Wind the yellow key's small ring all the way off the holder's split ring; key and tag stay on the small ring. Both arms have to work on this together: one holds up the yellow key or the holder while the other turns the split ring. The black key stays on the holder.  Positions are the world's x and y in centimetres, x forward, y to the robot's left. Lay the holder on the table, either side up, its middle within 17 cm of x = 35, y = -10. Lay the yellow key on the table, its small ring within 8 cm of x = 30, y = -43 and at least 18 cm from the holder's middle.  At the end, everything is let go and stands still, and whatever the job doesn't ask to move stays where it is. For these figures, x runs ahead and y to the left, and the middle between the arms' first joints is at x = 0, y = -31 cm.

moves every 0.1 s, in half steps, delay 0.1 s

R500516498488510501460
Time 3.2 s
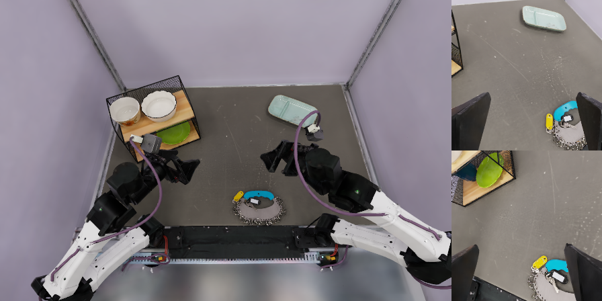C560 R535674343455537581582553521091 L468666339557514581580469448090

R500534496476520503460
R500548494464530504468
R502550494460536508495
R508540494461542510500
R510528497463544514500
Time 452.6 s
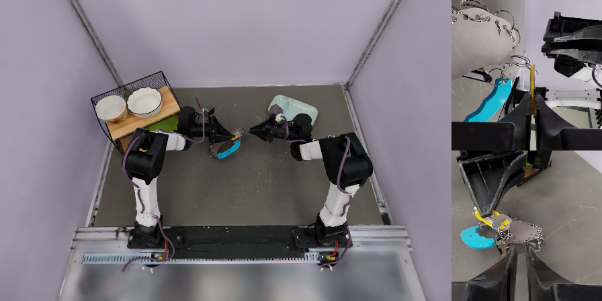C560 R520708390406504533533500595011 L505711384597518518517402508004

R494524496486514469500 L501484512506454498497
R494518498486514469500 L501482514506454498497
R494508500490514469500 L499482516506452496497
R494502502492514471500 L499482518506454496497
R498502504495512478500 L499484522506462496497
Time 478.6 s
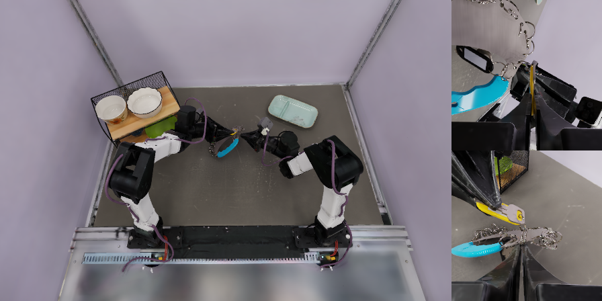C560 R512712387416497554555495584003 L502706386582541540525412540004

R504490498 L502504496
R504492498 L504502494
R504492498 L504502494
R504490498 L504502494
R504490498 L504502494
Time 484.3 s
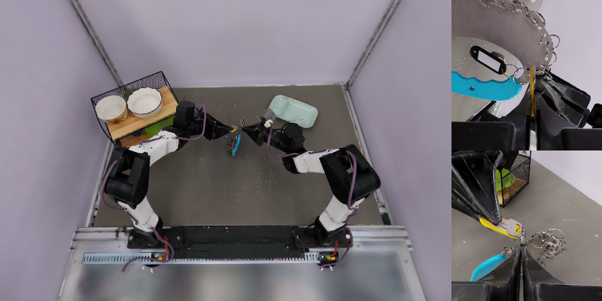C560 R512699386415497553553495584002 L502700385581542540525412541004

R500504500
R500504500
hold
hold
hold
hold
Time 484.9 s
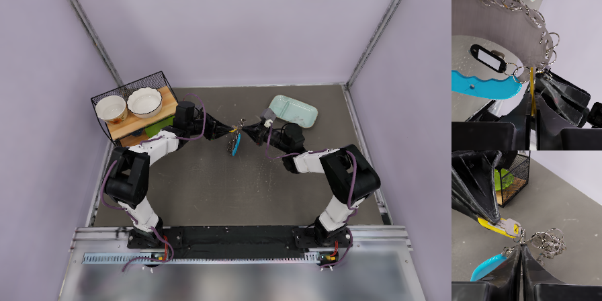C560 R512699387416497554554495584002 L502700385582542540525412541004

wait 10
L500502494
L501504488
L503502484
L505502480
L507502476
L509502474
L509502476
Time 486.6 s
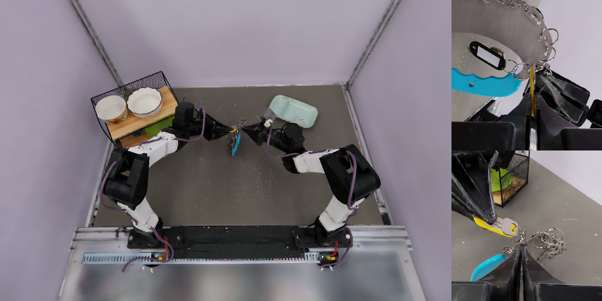C560 R512699387416497554554495584002 L502699384582541541524412540004

L509502476
L511502479
L511504481
L511506483
L509506482
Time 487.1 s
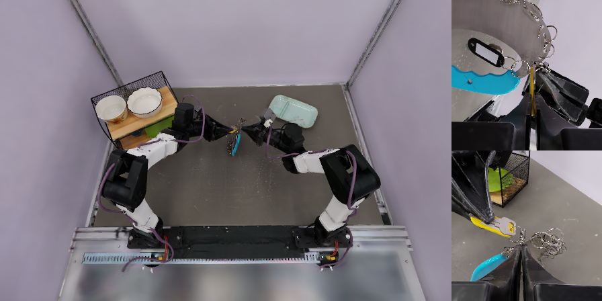C560 R512699386416497554554495584002 L502698384581541542524411540004

L509506482
L509506482
L509506482
L509506484
L507506486
L507508488
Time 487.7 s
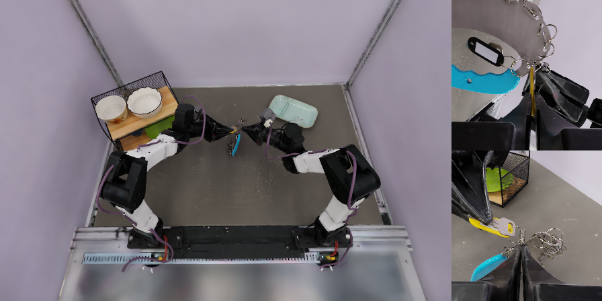C560 R512699386416497554554495584002 L502698383580541543524411540004

L505508488
L505508490
L505506490
L505506490
L505506490
L502508492
L502506492
L502506492
L502506492
L502506492
L502506492
L502506492
L502506494
L500506494
L500506494
L500506494
L500506494
L500506496
L500504496
L500502498
L498500500
L498498502
L498498504
R500502500502500504498 L498500504492502492497
R500502500506500508498 L498502504485502485497
R500502500507500512498 L498504504479502475497
R500502504509500517498 L498508506476500469497
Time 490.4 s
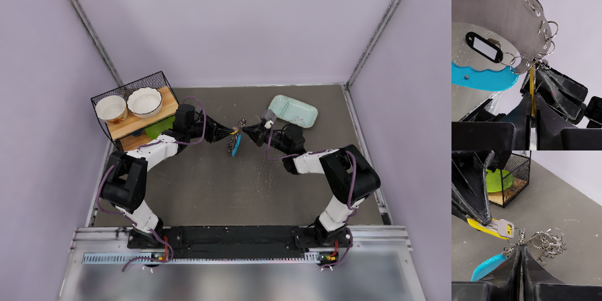C560 R513699386416495553554495584002 L503698382582540541522412542004

R500502506511500519498 L498510508474500465497
R500502506511500519498 L498510508472502464497
R500500504507500514498 L498510508479502473497
R498498504503500510498 L500502506489502481497
R498494504502500506498 L500496506499502488497
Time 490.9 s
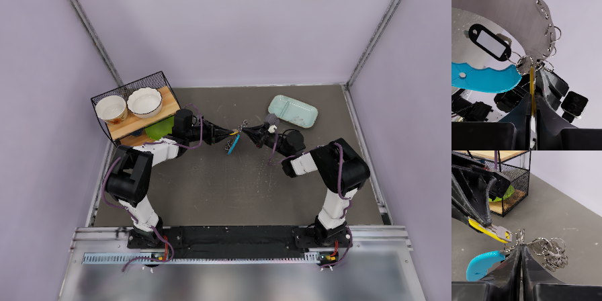C560 R513700386416485553554495584002 L503701382588532536507417556004

R496494504 L500494508502502492497
R498494504 L500494508502502492497
R498494504 L500494508504504494497
R498494504 L500494508504504494497
R496494504 L500494508504504494497
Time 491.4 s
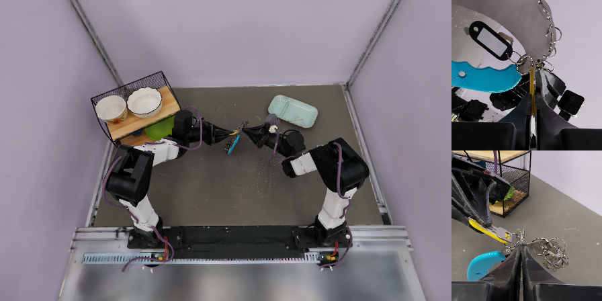C560 R513700386416485553554496584002 L503701382588531536505419558004

R498494504 L500494508504504494497
R498494504 L500494508504504494497
R498494504 L500494508506504494497
R498496504 L500494508504504494497
R496494504 L500494508506502494497
R496494504 L500494508504502494497
R498494504 L500494508504502494497
R498494504 L500494508506504494497
R498494504 L500494508506502496497
R496494504 L500494506504502496497
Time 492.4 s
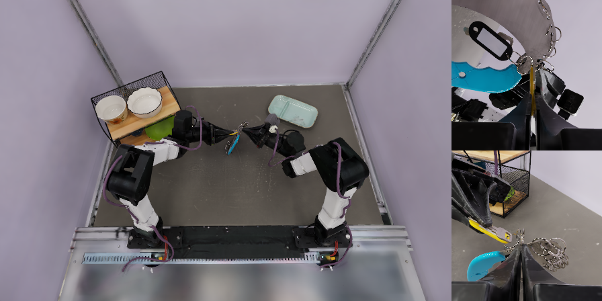C560 R513700386416485553554496584002 L503701382589530536504418558004

R496494504 L500494506
R496494504 L500494506
R498494504 L500494506
R498494506 L500494506
R498494506 L500494508
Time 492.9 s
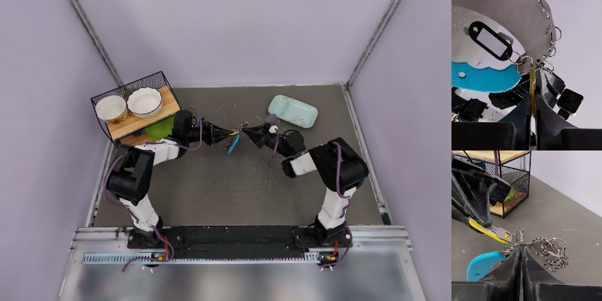C560 R513700386416484553554496584002 L503701382589530535504418558004

R498492506 L498496508
R498490506 L498496508
R498490506 L498498508
R498488506 L498498508
R498486506 L498498508
R498486506 L497498510
R498488506 L497498510
R498488506 L497498510
R498486506 L497498510
R498486506 L497498510
R498486506 L498498508
R498488504 L497498510
R498486506 L497498510
R498486506 L497498510
R498488506 L497498510
R498488506 L497498510
R500488506 L497498510
R500488506 L497498510
R498488506 L497498510
R498488504 L497498510
R498488504 L491498516
R498488506 L487498519
R498488506 L487498521
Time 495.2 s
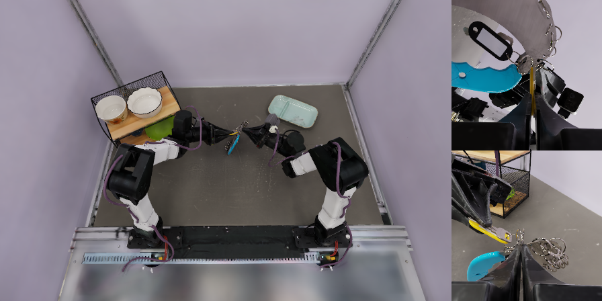C560 R513700386416484552554496584002 L502701382589529535504418557004

R500488506 L487498523
R500488508 L487498523
R500488508 L489498521506496500497
R502488506 L489500521506496500497
R502490506 L495500518506496500497
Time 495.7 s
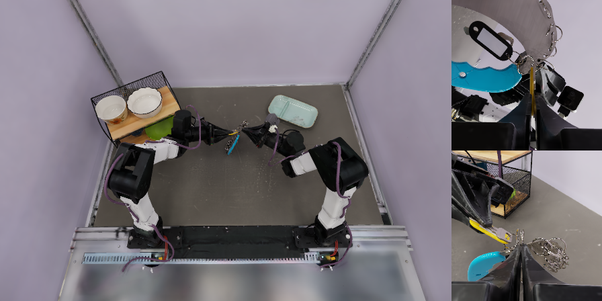C560 R513700386416484552553496585002 L502701382590528533504419558004

R502490504 L499500512506496500497
R502490502 L501500510504496502497
R502490502 L502500506504496502497
R504490502 L502500506504496502497
R502490502 L502500506504496502497
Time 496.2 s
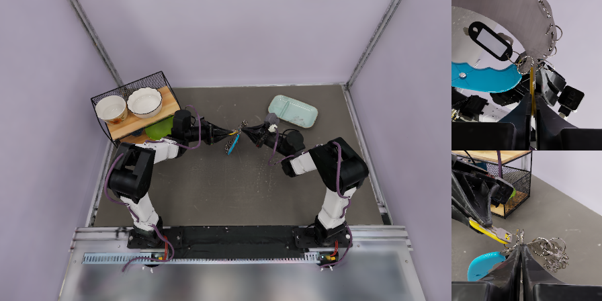C560 R512700386416485552553496585002 L502701382590528533504418557004

R502490502 L502500506504496502497
R502492502 L502500508504496502497
R502492502 L502500506504496502497
R502492502 L502500506
R502492502 L500500506
R502492500 L500500506
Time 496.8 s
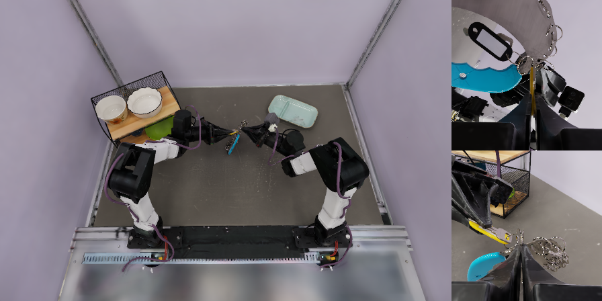C560 R513700387416485553554497584002 L502701382590528534504418557004

R500492500
R498492498
R500492498
R500492498
R500492498
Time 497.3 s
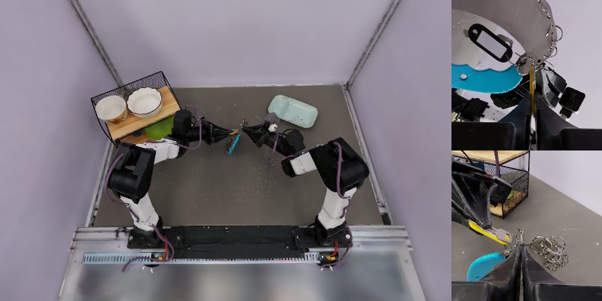C560 R513700387417485553554497584002 L502701383589528535504417556004

R500494498
R500494498
R500494498
R498494498
R498496498
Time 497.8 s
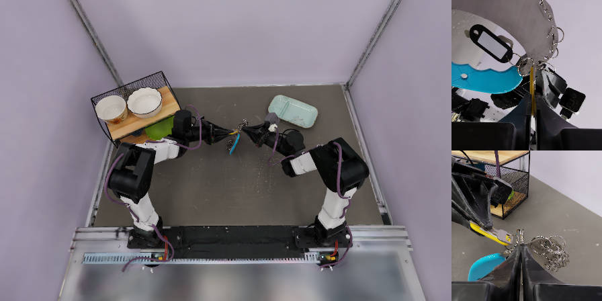C560 R513700387417484553554497584002 L502701383589528535504417556004

hold
hold
hold
hold
hold
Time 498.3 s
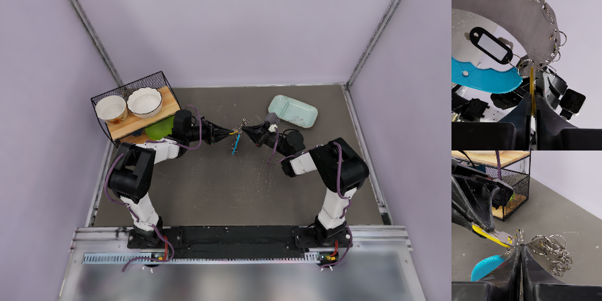C560 R512699386417483553554496584002 L502701383589528535504417556004

hold
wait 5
R496498500 L494494500
R492494500 L490488499
R482492497 L480486497
R474492497 L472484496
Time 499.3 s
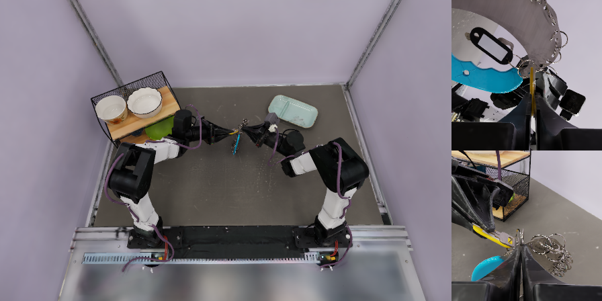C560 R512699386417483553554496584002 L502701383589528535504417556004

R464494498 L462488492
R458500498 L455492489
R458512500 L451502487
R460524500494502498498 L453510485
R470530502494502498498 L461516486
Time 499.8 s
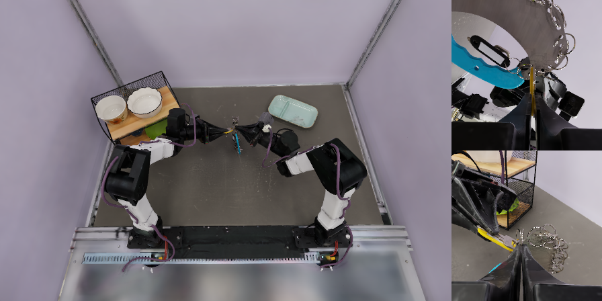C560 R506696385416481551553494585002 L497699382590528534504417556004

R474536505494504498498 L464520490
R478536507494504498498 L468520490
R478534505494504498498 L470518490
R482532507496504498498 L470514492
R482530505 L472514492
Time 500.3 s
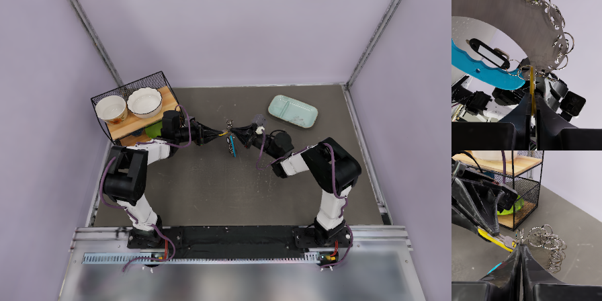C560 R501698384416482551553495585002 L492701381590528534504417556004

R482532505 L472516490
R484534505496504498498 L476518491
R490534505494504498498 L480518491
R496534506494504496498 L486516491
R498534506492502496498 L488516493
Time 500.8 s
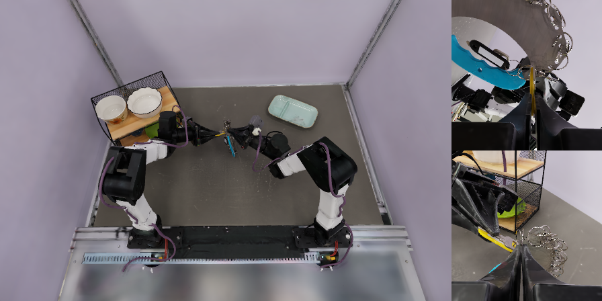C560 R498698384416481551553494585002 L489701381590527533504417556004

R496534506492502496498 L490516493
R496534504492502496498 L490516493
R496532504492502496498 L490514493
R500532504492502496498 L494514494
R500532502492502496498 L494514492
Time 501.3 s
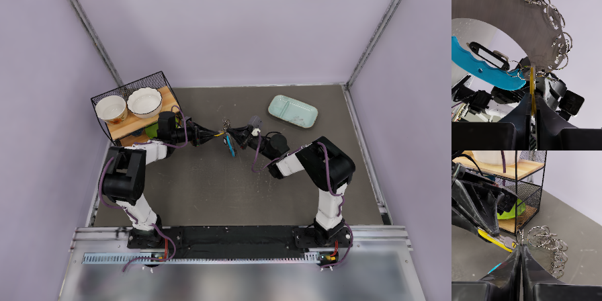C560 R498698384416479551553493584002 L489701381590526534504416555004

R502530502490502493498 L496514492
R502530502490502493498 L494514492
R502530502490502493498 L496514492
R502530502490500493498 L496514492
R502530502490500493498 L496514492
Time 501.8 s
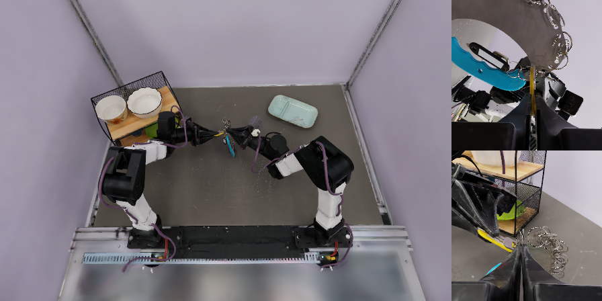C560 R497698384417478551553493584002 L489702381590526534504416555004

R502528502490500493498 L494514492
R502528502490500493499 L494514494
R502528502490500493498 L496514492
R502528500490500493498 L496514492
R502526500490500493498 L496512492
R502522500492500496498 L494514494
R502522500492500496498 L496514492
R502524500492500496498 L496512492
R502522500492500496498 L496514492
R502522500492500496498 L494514494
R502522500492500496498 L494514494
R502522500492500496498 L496514492
R502522500492500496498 L496514492
R502522500492500496498 L496514492
R502522500492500496498 L494514492
R502522500492500496498 L496514492
R502522500492500496498 L496514492
R502522500492500496498 L496514492
R494514498492500496499 L488504493
R486504495492500496499 L480494493
R474508493492500494498 L468498490
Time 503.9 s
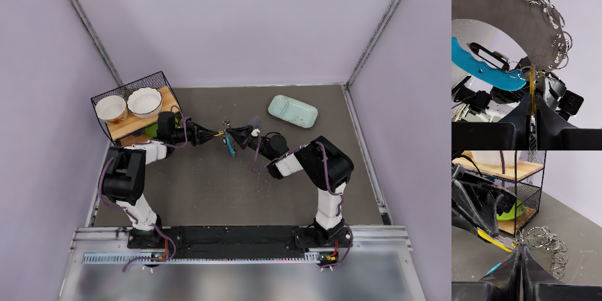C560 R497698384417479551553493584002 L488702381590527535504416555004

R467514488490502491499 L461502486
R465520486492502492499 L459510484
R465526484492500492499 L461516482
R477524487492500492499 L473514484
R482530491492500492499 L477518487
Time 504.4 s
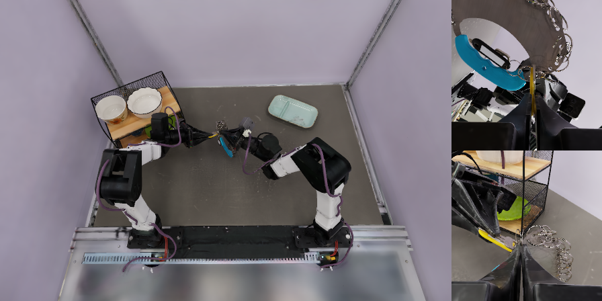C560 R491699383416482552554494584002 L482703380590527534504417556004

R486536493492500492499 L481520489
R486538493492500492499 L481524489
R488538495492502492499 L482524491
R488518491 L486516497
R489482489508498504499 L490506499506502496497
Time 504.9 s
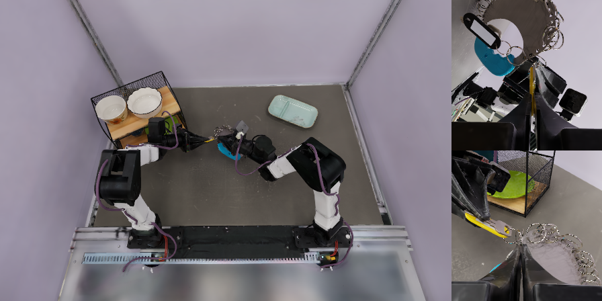C560 R489710382416496554554497584002 L479707378589530534505419559004

R486466491514496509498 L490506499508502496497
R488462493513496511499 L490504501508502496497
R488456495515496513498 L492498504510502495497
R490448497515498515499 L494490506510502495497
R492442498517498515498 L494486506512502495497
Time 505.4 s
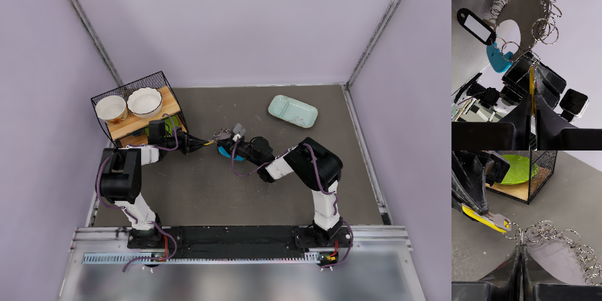C560 R488715381416501554554498584002 L478711377589532534506421560004

R492440498517498515499 L494482506512502495497
R492440498517498515499 L494482506512502495497
R492440498517498515499 L494482508512502495497
R492440498517498515498 L496482506512502495497
R492442498517496515499 L498484506510502495497
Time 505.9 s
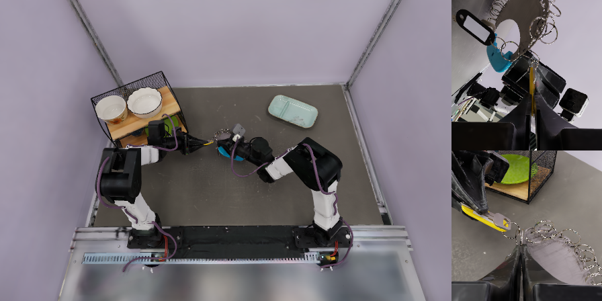C560 R488715381416500555555497584002 L477711377589531534505420559004

R494446498515496513499 L498490506508500496497
R494454498513496513499 L500494506
R494462496509496511499 L500500504
R494468496508496508499 L500504504
R496476496506496506499 L500506504
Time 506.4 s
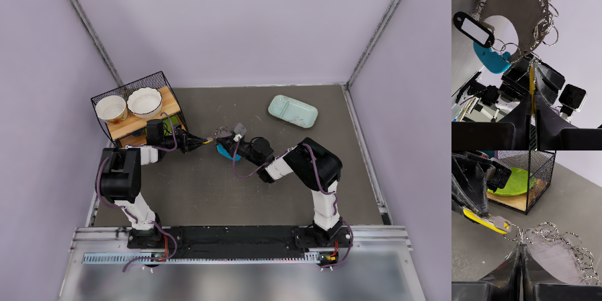C560 R487711382417494555555496583002 L477708377590526534504416554004

R496480496504496504499 L500508502
R496486496 L500506502
R496490496 L500506502
R496498496 L500504504
R498500498 L500504504
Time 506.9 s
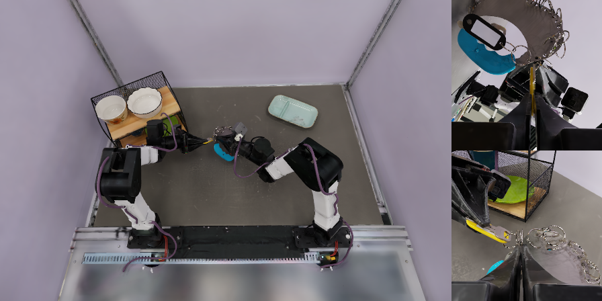C560 R487708382417491555555495583002 L477708377590526534503417555004

R498502498 L500504504
R498504496 L500504504
R498504496
R498504498
R500504498
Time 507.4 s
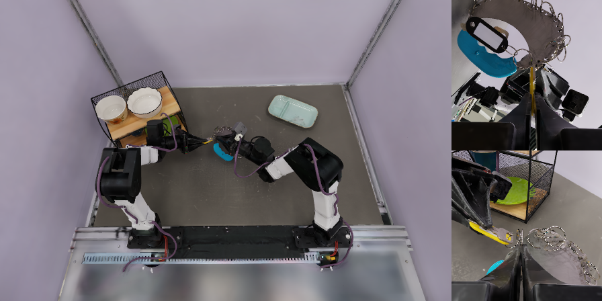C560 R487708382416491554555494584002 L477709378590527535503417556004

R500504498
R500504498
R500504500
R500504500
R500504500
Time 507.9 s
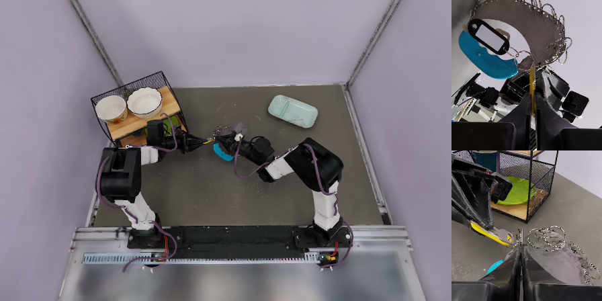C560 R487707382416490554554494584002 L477709378590527535503417556004

R500504500
R500504500
R500504500
R500504500
R500504500
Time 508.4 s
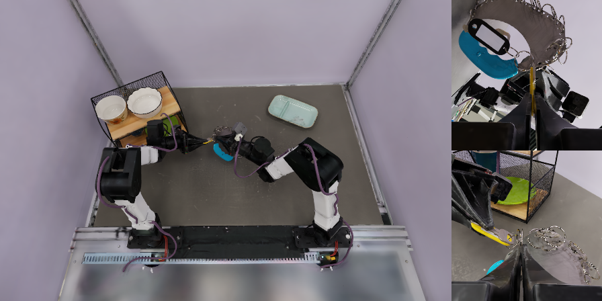C560 R487707382416490554554494584002 L477709378590527535503417556004

R502504500
R502504500
R502504500
R500504500
R500504500
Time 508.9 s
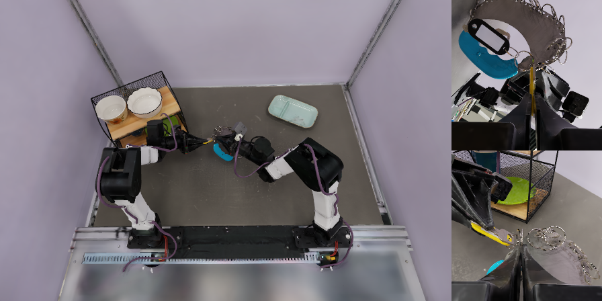C560 R487708382416491554554495584002 L477709378590527535503417556004

hold
hold
hold
hold
hold
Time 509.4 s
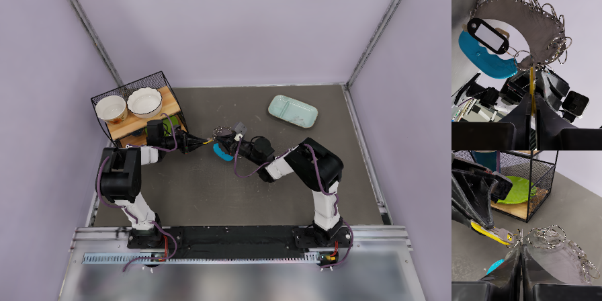C560 R487708382416491554554495584002 L477709378590527535503417556004

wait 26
L502502492
L503504486
L507504480
L509506476
L507504478
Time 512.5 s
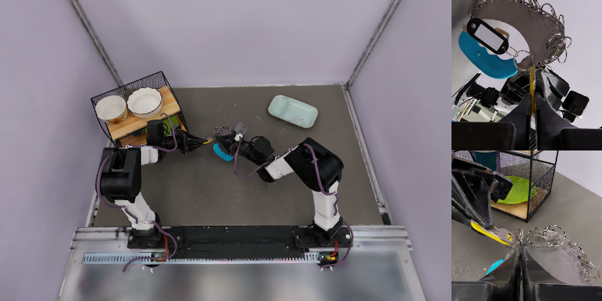C560 R487708382416491554554495584002 L477710378590527535503417556004

L511500481
L515498479
L515498479
L515496477
L518494473
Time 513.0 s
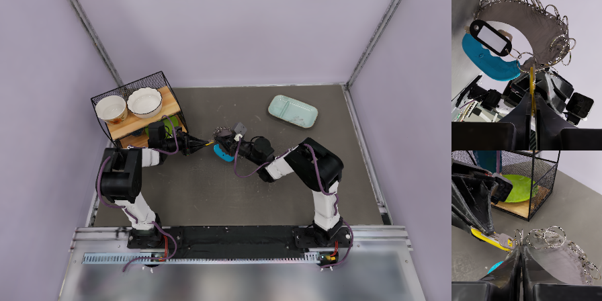C560 R487708381416492553553495584002 L478711377589528536503417556004

L516494471
L516494469
L516494471498506498497
L516494471498506498497
L516494471498508498497
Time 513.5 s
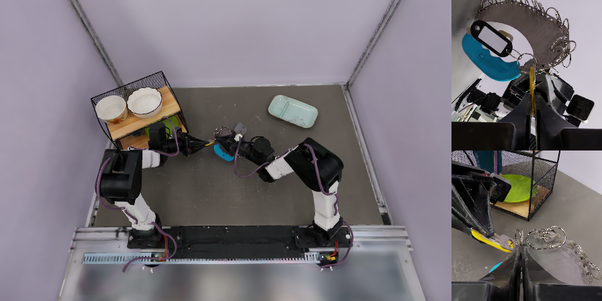C560 R487708381416492553553495584002 L479711377588528538503417555004

L516492471498508498497
L516492471498508498497
L514494471496508498497
L514494473496508496497
L514496473494510496497
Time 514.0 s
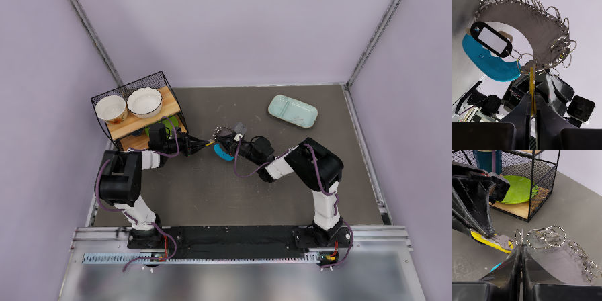C560 R487708381416491553553495584002 L479711377587529540503416554004

L514498473494510496497
L513498475496510496497
L511498475496512496497
L511498475496512496497
L511498475496512496497
L511498475496512496497
L503498480496512496497
L497496484496512496497
L495496484496512496497
L493494488496512494497
L488492491496512494497
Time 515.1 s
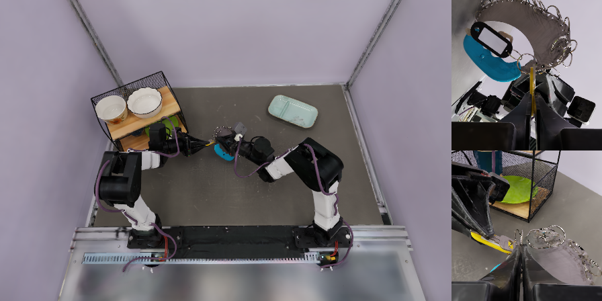C560 R487708381415491553553495584002 L479711376587530540503416555004

L486492493496510494497
L486490495496510494497
R504502502 L486490497498508494497
R504502504 L488490497498508494497
R504502504 L490490495498508494497
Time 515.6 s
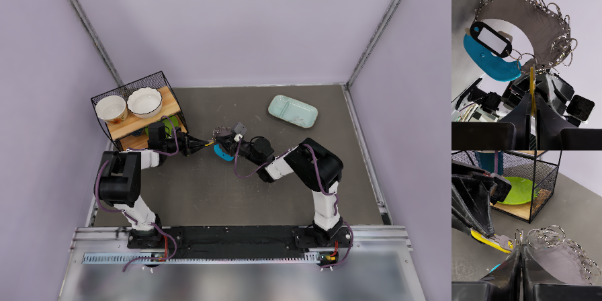C560 R486707381415491552553495585002 L478710376588530538504417556004

R504504504 L492490494498508496497
R504504502 L494490492498508494497
R504504502 L494490492498506494497
R504504502 L492490492500506494497
R504504502 L492490492500506494497
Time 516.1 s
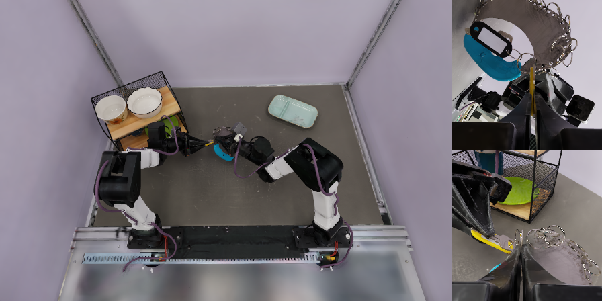C560 R486707381415490552553495585002 L478710376588530537504417556004

R502504502 L492492492500506494497
R502504502 L492492492498506494497
R502504502 L492490492500506494497
R502504502 L492492492500506494497
R502504502 L497492490500506496497
R504504504 L498494492500506496497
R504504504 L500496492
R504504504 L500498494
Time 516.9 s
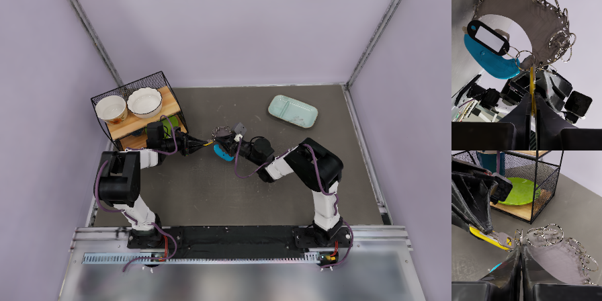C560 R486707380415490552552495585002 L477709376589528536503417556004

R504504504
R504504506
R504504506
R504504506
R504504504
R504504504
R504504504 L502498498
R504502504
R506500504 L502494498
R506496504 L502492496
R506492502 L502488496
R506486500 L504482494
R508480498 L504476492
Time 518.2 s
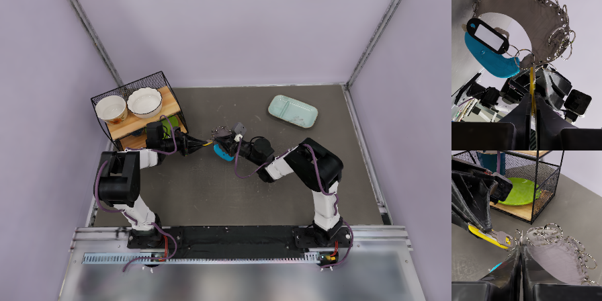C560 R486707380415490551552495585002 L477709375589528536503417556004

R510476497 L507472490
R512476495 L509470488
R512476495 L511472489
R514478493498504496499 L513472487
R514478493496504496499 L515472487
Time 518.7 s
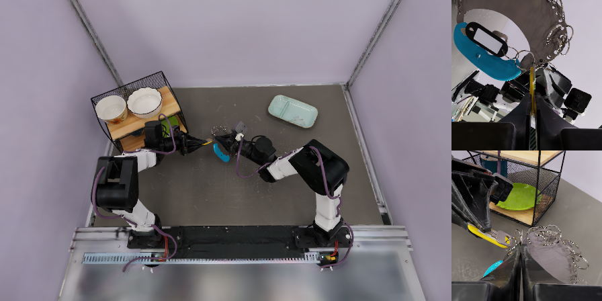C560 R487703379415489551552495585002 L477704374589527536503416555004

R517478491496504496499 L515472485
R517480491498506496499 L515474485
R517482491498506496499 L517476485494498502497
R515484491498506496499 L517480485494498502497
R514488493496506496499 L515482487494498502497
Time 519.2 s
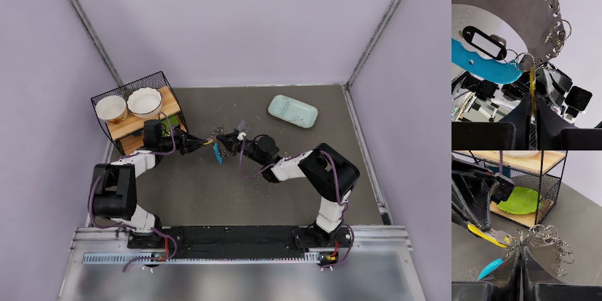C560 R488698376414489550551495586002 L479699371590526535504416554004

R514490495496506496499 L515486489494496502497
R514494495496506496499 L515490491494496504497
R514496497496506496499 L514492493494496504497
R512500499496508496499 L512496495496496504497
R510502503498508496499 L512498497496496504497
